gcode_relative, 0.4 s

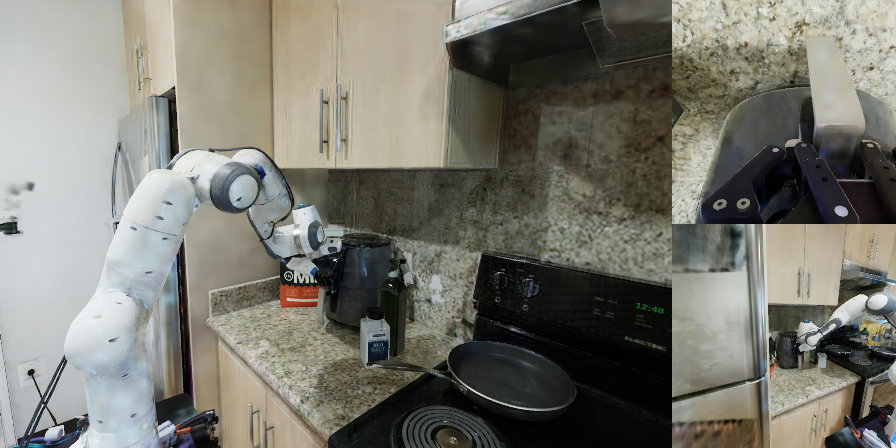R 661 201 135, 34 0 -94, -2 100 -1, 30. Camera -32 -728 569, 60 78 -15, 79 -61 1

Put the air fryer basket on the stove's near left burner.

G91 G1 X-48.1 Y-2.4 Z3.0 A0.2 B-0.6 C0.1 S0.1
